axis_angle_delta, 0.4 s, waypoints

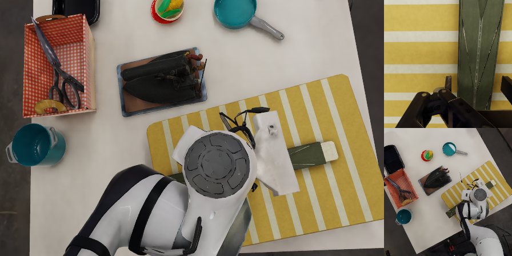R 455 -177 120, 0 0 -100, -97 -25 0, 69. Camera 441 -209 784, 16 18 -97, 3 -98 -18

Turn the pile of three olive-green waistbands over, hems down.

position: -0.9 3.0 4.1; rotation: -0.71 0.43 0.56 9.5; gripper: 6.8
